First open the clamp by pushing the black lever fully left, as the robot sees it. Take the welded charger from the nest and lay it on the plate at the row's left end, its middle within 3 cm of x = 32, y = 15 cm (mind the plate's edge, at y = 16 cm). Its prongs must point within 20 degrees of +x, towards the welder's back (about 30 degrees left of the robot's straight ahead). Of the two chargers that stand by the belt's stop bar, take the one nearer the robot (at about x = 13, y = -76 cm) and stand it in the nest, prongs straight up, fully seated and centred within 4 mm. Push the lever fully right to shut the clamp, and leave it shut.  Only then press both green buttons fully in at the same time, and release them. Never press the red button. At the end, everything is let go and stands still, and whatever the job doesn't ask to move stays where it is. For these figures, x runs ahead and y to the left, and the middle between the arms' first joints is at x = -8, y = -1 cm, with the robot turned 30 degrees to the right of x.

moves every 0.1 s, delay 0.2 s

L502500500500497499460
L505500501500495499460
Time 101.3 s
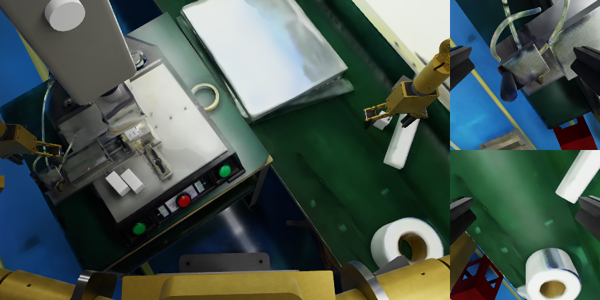C572 R612773357499600499600501506092e649720322 L376770329500600501600500504092e341724300

L508500500500489497471e488489497
L511500500499484496490e483486494
L507499499499481496500
L512499500499479495500
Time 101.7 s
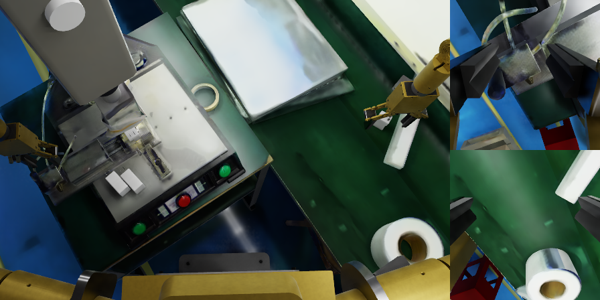C572 R612773357499600499600501506092e649720322 L379770329503600500598497518050e339723299

L513500499499480495500
L513501499499481495500e491495494
L509501499500486496500e489494493
L502500498500490498500
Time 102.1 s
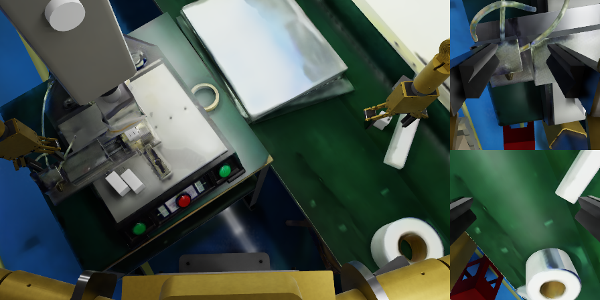C572 R612773357499600499600501506092e649720322 L384770329511599501585490551050e335721297

L495500494500495499500
L487500490
L487500491
L490501493
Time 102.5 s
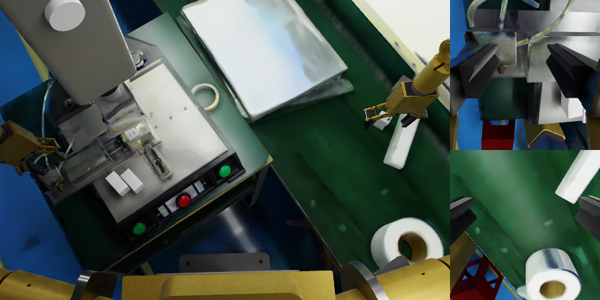C572 R612773357499600499600501506092e649720322 L382770326513599503580488559050e331720293

L494500495
L496500496
L497500498
hold
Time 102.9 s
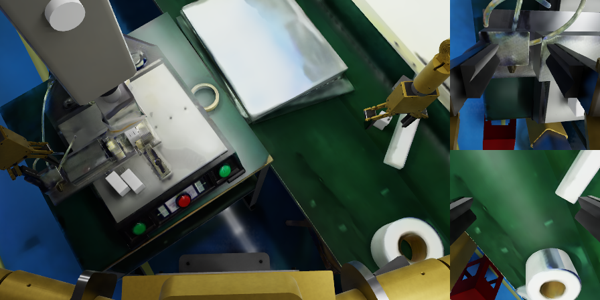C572 R612773357499600499600501506092e649720322 L379770324514599503580487559048e328720289

L500501499500501500505
L500501499500501500505
L500501499500500501505
L500501500500500501505
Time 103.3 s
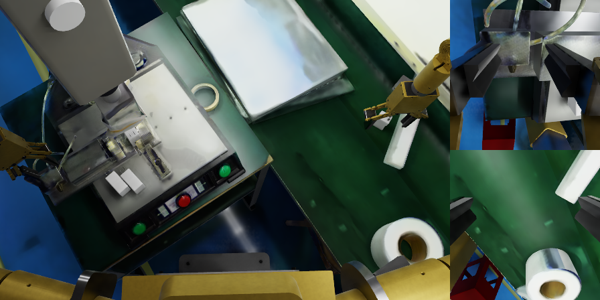C572 R612773357499600499600501506092e649720322 L379770324514599504580486559046e328720288

L500500500500501500505
L500500499499501500505
L500501499499501501505
R499500502500502498479 L506501500500501501505
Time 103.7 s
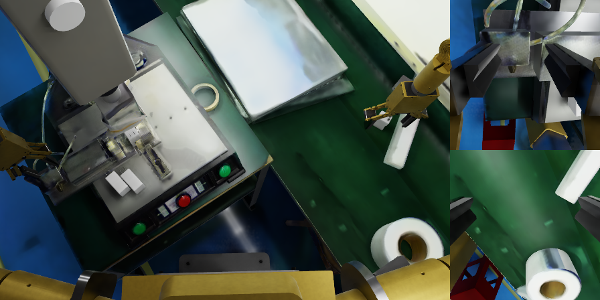C572 R612773357499600499600501506092e649720322 L379770324514599503580486559046e328720289

R497501504500504496480 L513500500499501501505
R492501510500509491486 L529500501498501503505
R489501515499513487500e469484521 L544499504498501504500
R484501519500515484500e458480524 L558497503499503503500
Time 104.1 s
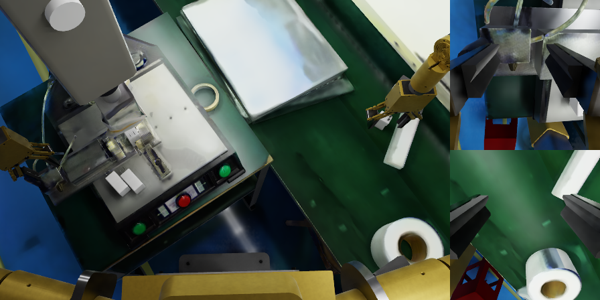C572 R613773359507600499600493496070e643718325 L383771323510599500579492561050e334719295

R487501523501517481500 L566497500499503504500e556491546
R492510523505517482500 L568498495501503504500e559488541
R500519523510517482500 L567498491504503504500
R514529520514515483500 L565498495507504504500
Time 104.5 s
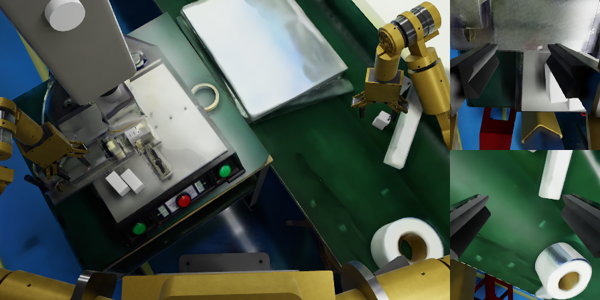C572 R610775367529596497592471473070e629714331 L403771324505600497579498561051e351718311

R521536518517512485500e494521490 L564498500510504505500
R527540516519511485500e499526486 L557497513516504508500
R529539516519511484500 L549496523521504511500
R524536511521507486500 L534497526523503514500
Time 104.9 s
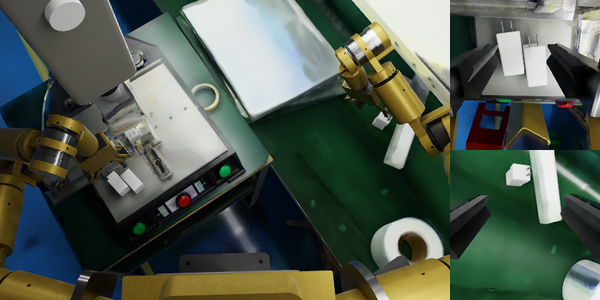C572 R618789378553584512572463441070e620722328 L431770326494599512580497560051e382714323

R518533506522502487500 L522498525523503516500e562484496
R513528501523496489500 L511499523523502517500e555490491
R507524497524492490500 L505498522523501518500
R506521495523491490500 L503499518520501516500
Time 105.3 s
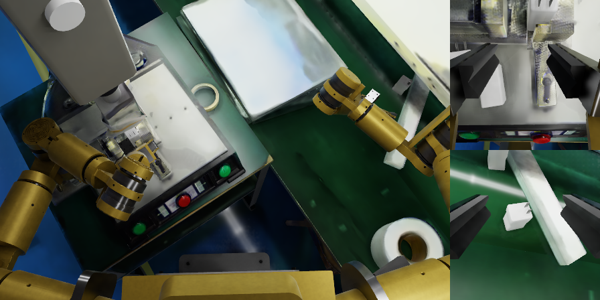C572 R626800384567567532562474426070e621733320 L438770336475588540581497559051e405709324

R505521492522490490500 L503500515517501514500
R503519493520491491500 L503500510511501509500
R503517492517493492500 L503500506507501505500
R501512494511495495500 L502500503503500503500e506508494
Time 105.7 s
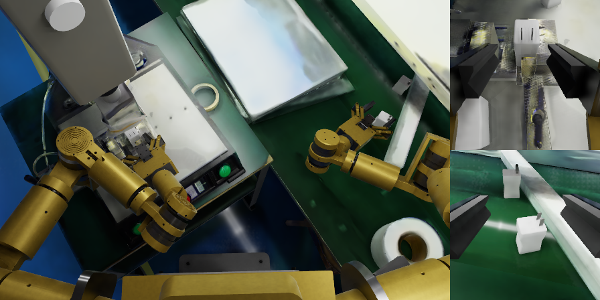C572 R629807384568537563570495428070e624747306 L439770344456566561581500558051e421710319

R500510494505496496500 L502500500e502508495
R500504498503498498500 L502501499
R500502498 L503500500
L502499500
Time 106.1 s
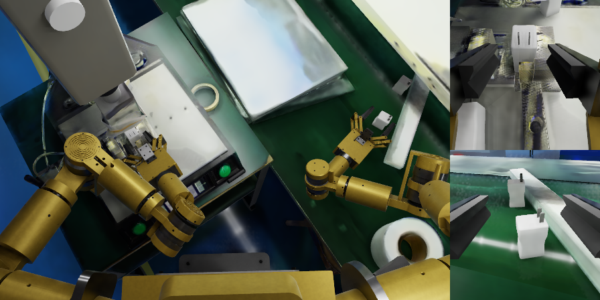C572 R630811382566525571573500432070e622752299 L438769345454563562581501559051e424712317

L502499500
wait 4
R502506501499500501500 L498502503501500500500
R503511502497499502500 L496504507502500501500
R508521504495498504500 L490507513503500502500
R512530505495497506500 L486509519504500503500
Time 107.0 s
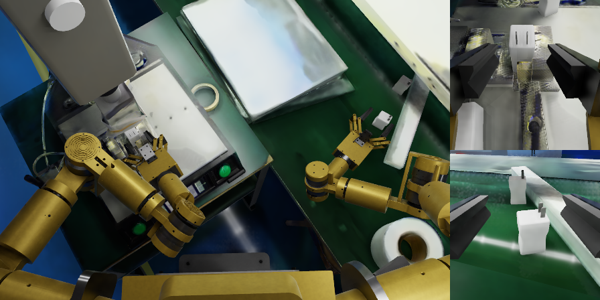C572 R629813382564528571574500433070e624752299 L438770347454562564581500559051e423712317

R514525505496498504500 L486509517503500502500e486511502
R513519505496498502500 L489508513502500502500e487513500
R510511507 L491509508
R510505507 L493507506
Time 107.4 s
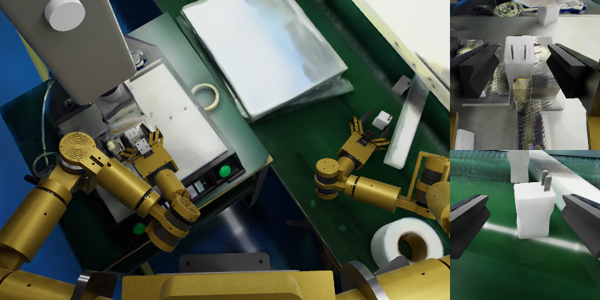C572 R632824385559537572577501436070e628751299 L434773353453558567582500558051e419714318

R505502504 L496503503
R502500501 L499501501
hold
hold
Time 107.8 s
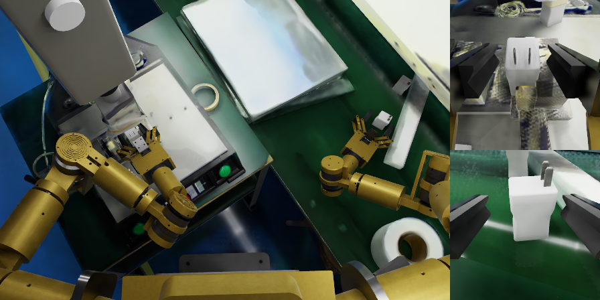C572 R634826387559538572577500436070e629751299 L432775355452557566581500558051e417716318

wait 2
R500500500500500500460 L499500500500500500460
R500500500500500500460 L499500500500500500460
R500500500500500500460 L500500500500500499460
R500500500500500500460 L500500500500500499468
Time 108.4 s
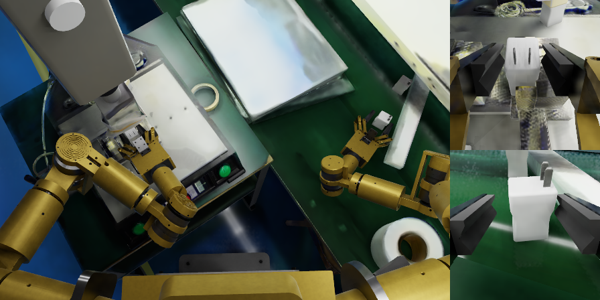C572 R634825387559538571577500436042e630751299 L432775355452557566581500558032e417716318

R500500500500500500460 L499500500500500500468
R500500500500500500460 L500500500500500500468
R498494501 L499496499
R496489502 L497492497
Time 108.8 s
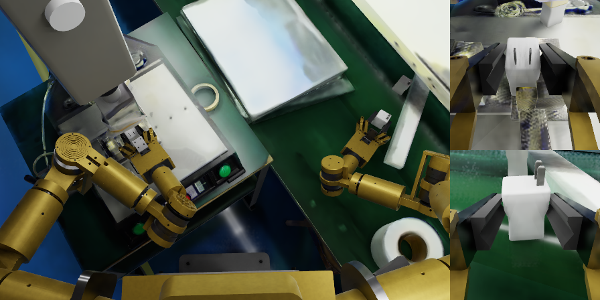C572 R634826387559538571577500436042e630751299 L432775355452558566581500558032e416716318

R490481506499500501490 L490491493
R484474509498500502490 L484491489
R470475519495499506490 L485494490e489515496
R460479525491499510490 L488496492e491517495
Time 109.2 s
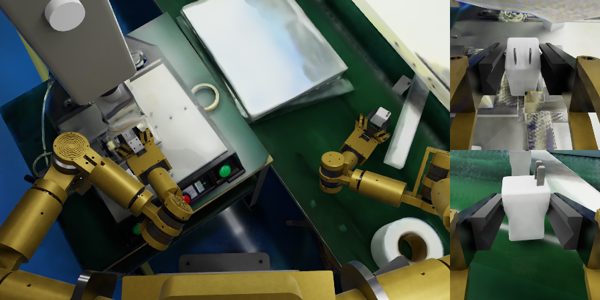C572 R631819388559540570577499436042e630748303 L428771352452557567581500558032e415717318

R452477531489499512490 L496499489498499499490
R449477533488499513490 L505498488496500498490
R446476532489496512490 L515495480492500494490
R444476529489494511490 L521493472488500492490
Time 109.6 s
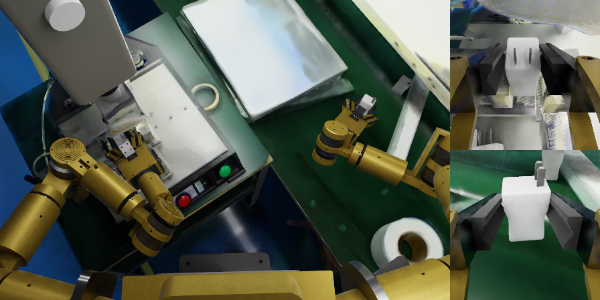C572 R613811398551560562578498438042e626740313 L426769348453559565581500559032e413720317

R443476524490489509490 L521494472485501488490
R441475520491485507490 L517493477484501486490
R442477513492480504490 L510495481482500484490
R441477510493476503490 L507497484480499482490
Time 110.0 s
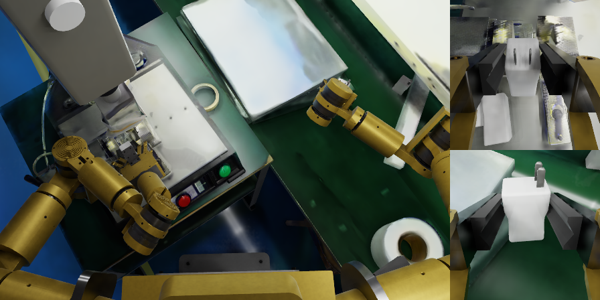C572 R589803406533575557588498452042e619731322 L434768337464579550581500558032e412718319

R443478506494474502490 L503498485480498481490e455488518
R445478505495474501490 L502497484480498481490e446487517
R446478503496474501490 L493497483480497482490
R445478502496473501490 L487501476480496482490
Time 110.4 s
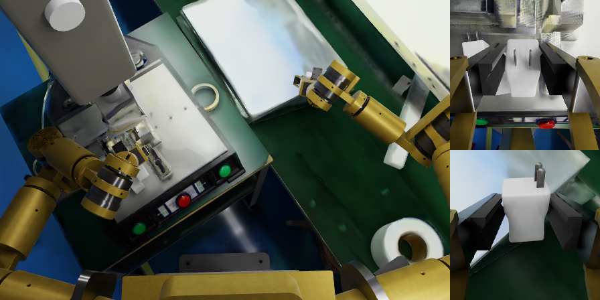C572 R564794408509582556599496489042e617724327 L437767328489596524580495559033e397717322

R446480499497473502490 L481505473479495483490
R447480497498474503490 L475508472479495483490e424521478
R448482492499474503490 L465512476479493484490e416524464
R448482489501474503490e495498501 L454515482478492485490
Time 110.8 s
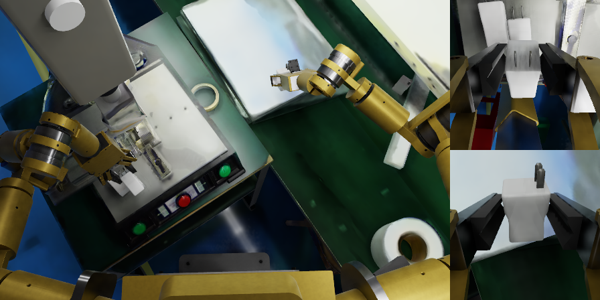C572 R544788406488585552597498526042e616719330 L433768318513599498577491563033e375721319

R449484484502474504490e497502499 L458523489479493488490
R449486480503474505490 L464530496480494491490
R452488477504474505490 L476531501484497494490
R453488475504474505490 L485529505488498496490
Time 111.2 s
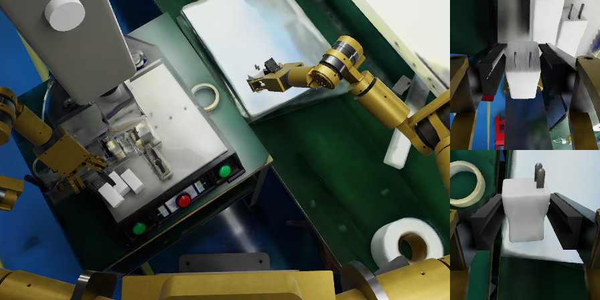C572 R521780400464583544578501562042e614718330 L419775311535589472571494570032e349730302

R452488474504474506490 L493523503493500498490
R452488475504475507490 L497518501497500499490
R451493472504476510490 L500514500
R449496470504477512490 L500512499
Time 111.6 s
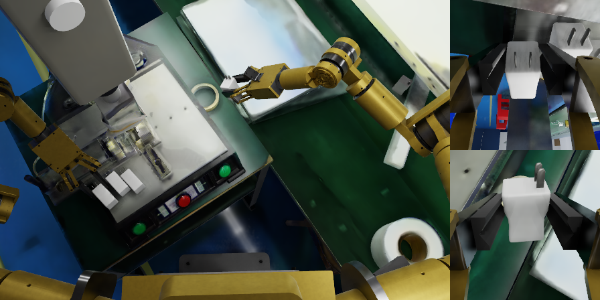C572 R499774387440575528542500591042e613721329 L413786313541582460570500571032e346734296

R451504467503480516490 L500507499
R449507465502482520490 L500502499
R457513467501486519490
R460512469500488518490
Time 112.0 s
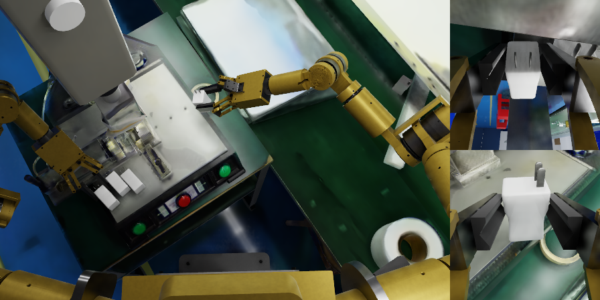C572 R478773374418557509510498599042e607729324 L413790312541582460570500571032e346735295

R471512476499491514490
R479511483498495509490
R488511491499498505490
R494512496
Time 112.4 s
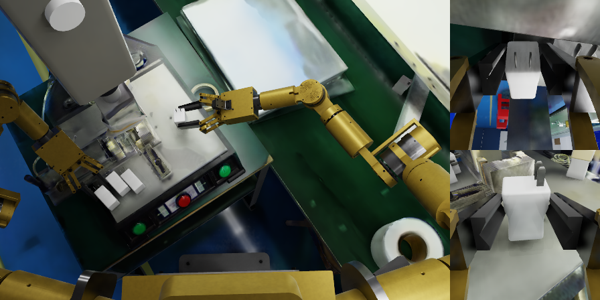C572 R467777365409541498497498600042e598738316 L413790312541582460570500571032e346735295

R498513498
R499511499
R499506499
R500502499
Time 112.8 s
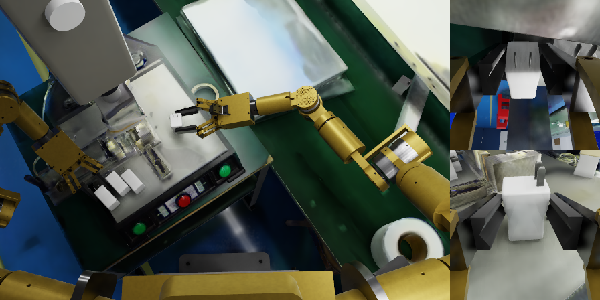C572 R464782364408538497496499600042e594739314 L413790312541582460570500571032e346735295

hold
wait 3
R500501499500499500521 L500500501500500500514
R500501499500499500521 L500500501500500500509
R500500500500500500519 L500500500500500500508
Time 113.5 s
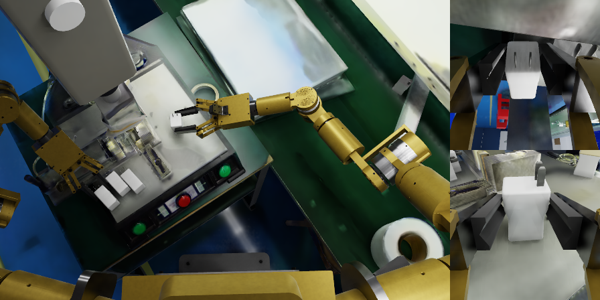C572 R464782364407537497496499600042e593739314 L413790312541582460570500571033e346735295

hold
hold
hold
hold
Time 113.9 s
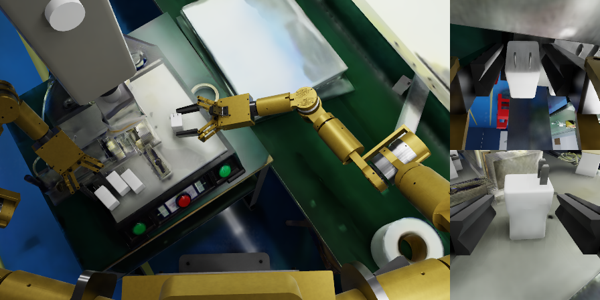C572 R464783364407538496496499600061e594739314 L413790312541582460570500571040e346735295

R506497500 L500494500500500501500
R512496500 L500488500501500502500
R524493499499500498500 L502477502504500502500
R535490498498500497500 L503469503505500503500
R541494492496498491500 L511471505510502504500
R543499484493497484500 L520476507515504505500
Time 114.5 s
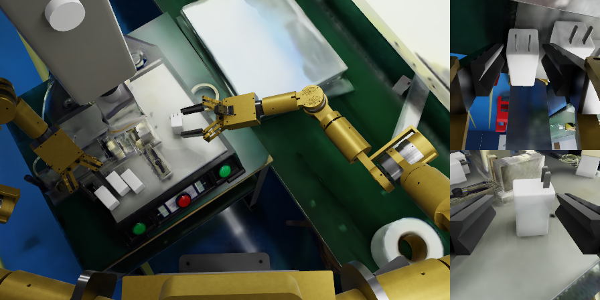C572 R472778362408538495495501600061e601738316 L413781312538585462569501572040e348732299

R544498480492496479500 L531481509519507506500
R546499476490496477500 L539484511523509507500
R542501472487498477500 L542487516524512508500
R539505468485501478500 L542490521523515509500
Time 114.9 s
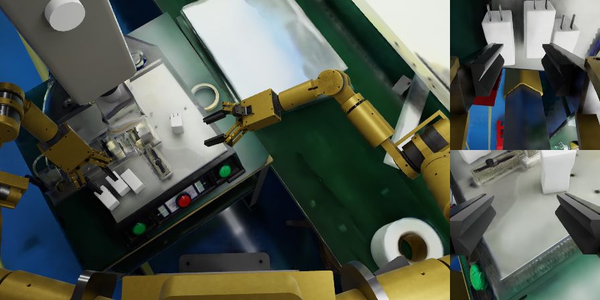C572 R490779352423562483493519598061e612731322 L424774316526595483575491566040e358727309

R532512462483505482500 L541493524521515509500
R526518458481508484500 L540494526521516510500
R523520461482508486500 L537497527521514511500
R518517466485508489500 L536498527522513511500
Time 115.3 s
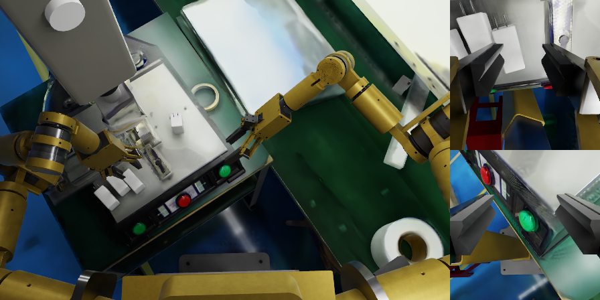C572 R505784336442576469510544589061e614725327 L440771327510599511588486545040e380721320

R512513476490506493500e502511493 L533501527523511511500
R508509485494503496500e500509494 L532503527524509510500
R503503493497501498500 L530505526524509510500
R501501497 L529505526523509511500
